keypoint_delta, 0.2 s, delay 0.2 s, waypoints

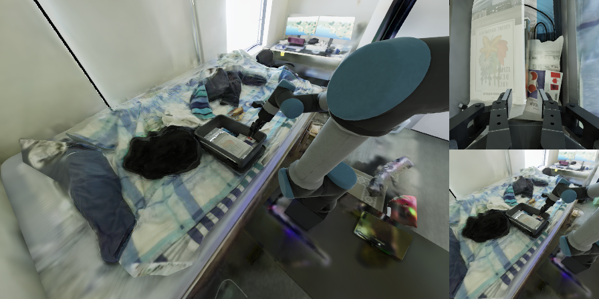R 132 602 634, -46 88 -10, 61 40 69, 34. Camera 769, -3 76 65, 100 4 0

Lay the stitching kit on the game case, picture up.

R508419507497498498503501505
